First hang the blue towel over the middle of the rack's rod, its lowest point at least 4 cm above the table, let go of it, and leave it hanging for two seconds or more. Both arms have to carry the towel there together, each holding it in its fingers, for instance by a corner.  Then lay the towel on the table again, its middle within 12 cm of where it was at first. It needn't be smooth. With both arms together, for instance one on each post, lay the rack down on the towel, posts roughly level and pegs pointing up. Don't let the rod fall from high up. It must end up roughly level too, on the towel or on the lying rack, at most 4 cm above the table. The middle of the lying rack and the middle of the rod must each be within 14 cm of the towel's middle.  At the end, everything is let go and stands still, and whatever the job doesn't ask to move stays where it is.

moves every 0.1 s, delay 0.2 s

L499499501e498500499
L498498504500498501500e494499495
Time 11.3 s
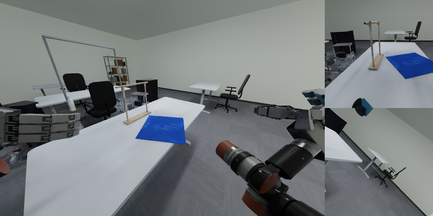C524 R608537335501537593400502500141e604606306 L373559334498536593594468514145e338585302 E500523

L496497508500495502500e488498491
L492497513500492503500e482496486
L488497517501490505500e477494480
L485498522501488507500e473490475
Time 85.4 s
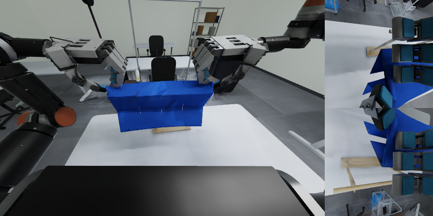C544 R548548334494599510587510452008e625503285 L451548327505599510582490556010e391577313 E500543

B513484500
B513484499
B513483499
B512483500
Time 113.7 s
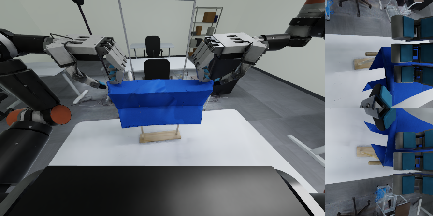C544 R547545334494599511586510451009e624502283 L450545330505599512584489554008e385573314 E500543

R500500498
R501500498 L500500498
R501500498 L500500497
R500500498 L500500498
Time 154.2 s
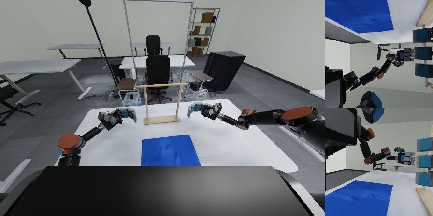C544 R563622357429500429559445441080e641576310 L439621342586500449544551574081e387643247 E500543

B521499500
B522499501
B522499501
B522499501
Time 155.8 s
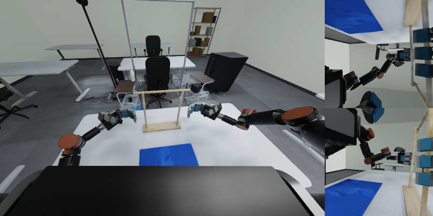C543 R561618358429500429559445441080e639572310 L437618343586500449544551574081e385640247 E500543

hold
hold
hold
hold
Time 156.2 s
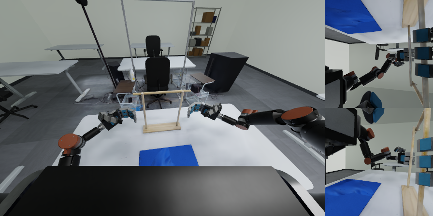C544 R564618356429500429559445441080e642572308 L440617342586500448545551574081e388639247 E500543

R496500505 L502500505
R492500509 L505500511
R490500510500501500500 L506499512
R490499510 L506499512
R490499509 L506500512501499500500
R493500506 L503499507
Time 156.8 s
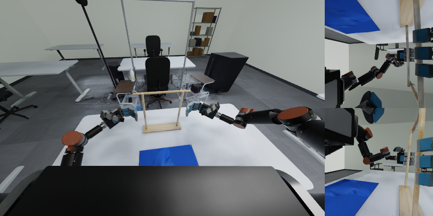C544 R561618360429500430559445440080e639573309 L442618346586500448545551574081e389638250 E500543

R493500506500501500500 L505499507
R490500508 L508500510
R489500508 L508499511500499500500
R489500508500501500500 L508499511
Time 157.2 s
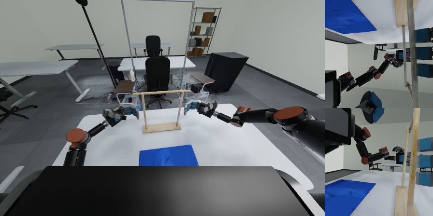C544 R557617363428500431558445440080e636574310 L444618350586500449544550574081e391638253 E500543

R490500508 L508499510
R491500507 L507499509500499500500
R492500506 L506500508
R493500506500501500500 L506500507
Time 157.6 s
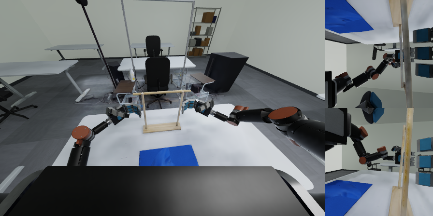C544 R553617367427500431557445439080e632575311 L448617354587500450543550575081e393637257 E500543

R495500504 L504499505
R495500503 L503499505
R495500504 L504500506
R495500504 L504499505
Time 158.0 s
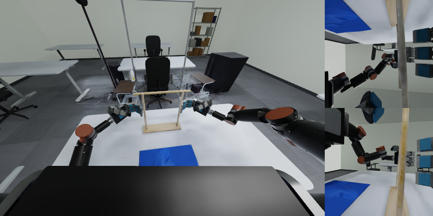C544 R550618369427500432557445439080e630576312 L450618357587500451542551575082e395636259 E500543

R495500504 L503499504500499500500
R496500503501501500500 L503500504
R497500503 L503500504
R497500503 L503499504
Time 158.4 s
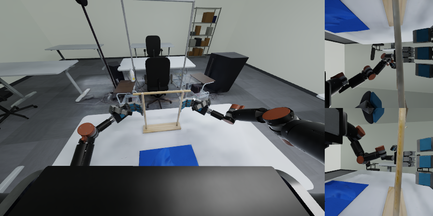C544 R548618370426500432557445438080e628577312 L451617359587500452542551576082e396635260 E500543

R497500502 L503499503
R497500502 L502500503
R497500502 L502500503
R498500501 L502499502
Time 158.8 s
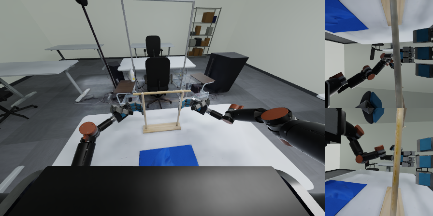C544 R547618372426500433556446438080e626577313 L452617360588500452542551576082e397635261 E500543

R498500501 L501499502
R498500502 L501500502
R498500502 L501500502
R498500501 L502500502
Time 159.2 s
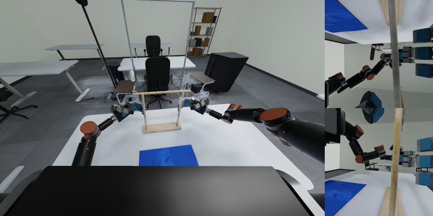C544 R546618372426500433556446438080e625578313 L453617361588500452542551576082e397634262 E500543

R498500501 L502499502500499500500
R498499502 L501499502
R498500502 L501500502
R498500501500501500500 L501500502
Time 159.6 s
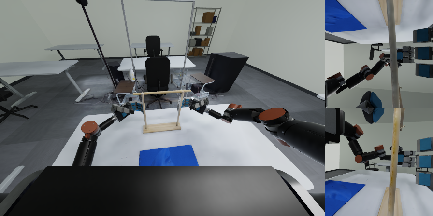C544 R545618373426500433556445438080e624578313 L454617362588500452541551576082e398634263 E500543

R498500501 L502500502
R499499502 L502499502
Le496501500
Le495501499
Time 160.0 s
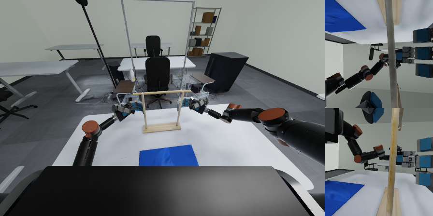C544 R545617373425500433556445437080e624578313 L454618363588500452541551576082e398634263 E500543

hold
hold
hold
hold
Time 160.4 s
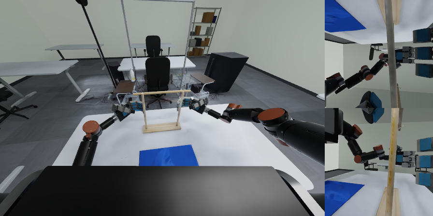C544 R544617374425500433556445437080e623578313 L454617363588500452541551576082e397634263 E500543

hold
R496500496500498500500 L505500497500501500500
R491500492500496500500 L510500494500503500500
R489500491500496500500 L512501493500504500500
R489500491500496500500 L512500494500504500500
R492500493 L509500495500503500500
R493500494500497499495 L508500496500503500495
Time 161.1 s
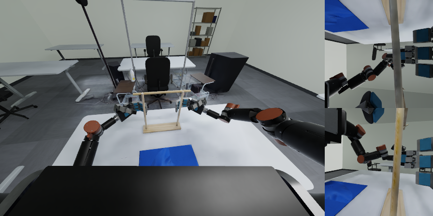C544 R541617371429500430559445440081e622578313 L458618361586500449544551574082e398634264 E500543

R493500493500497500495 L510500495500503500495
R492500493500497500500 L510499495500503500500
R492500493500497500500 L509499495500503500500
R493500494500497500500 L507500496500503500500
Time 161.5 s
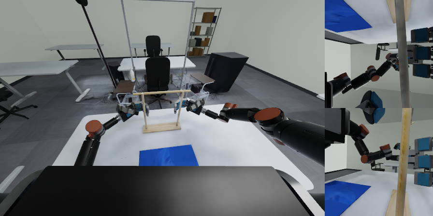C544 R538618368432500427561445443075e620578313 L462617359583500445547551572076e398633264 E500543

R494500495 L507500496
R495500496500498500500 L506500497500502500500
R496499496500498500483 L505500497500502500483e495501502
R495500495500498500483 L504500498500501500483e495501501
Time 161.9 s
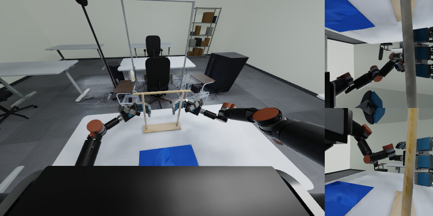C544 R535617365435500424563445445075e618578313 L466617357581500442550551570076e399633265 E500543

R496500496 L505501497
R497500497 L504500497500501500500
R497500497500499500500 L504500497
R497500497 L503500498500501500500
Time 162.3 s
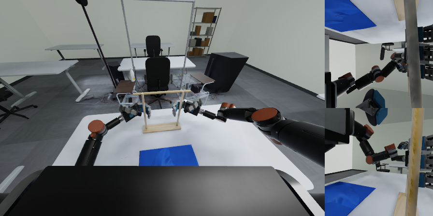C544 R533617364436500423565445447056e617578314 L467617356580500440551551569057e398633265 E500543

R498500497 L503500498
R498500498500499500500 L503500498500501500500
R498500498 L503500498
R498500498 L502500499
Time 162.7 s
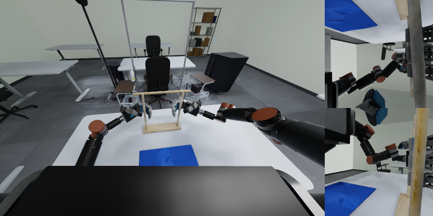C544 R532617362437500422565445448056e617578314 L469617355579500439552551569057e398633265 E500543

hold
R499500499500499500485 L501500499500501500485
R499500498500499500485 L502500498500501500485e495501501
R499500497 L501500498
